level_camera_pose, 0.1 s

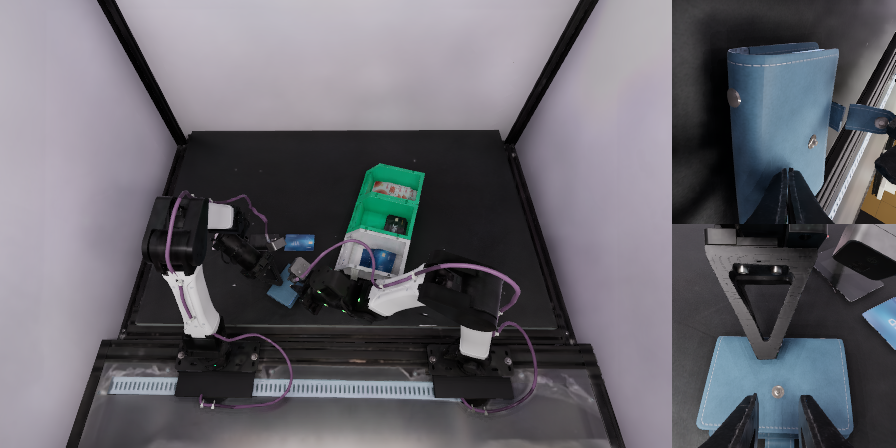R -114 899 358, -72 55 42, 51 0 86, 19. L -173 935 380, 69 62 -39, 54 -79 -29, 0. Camera 965, -1 86 51, 100 2 0
R472725339428555542551500586019 L457734345569562461554421471000

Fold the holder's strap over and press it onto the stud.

R475723338430558543552500585031 L456735346566564461556423468000
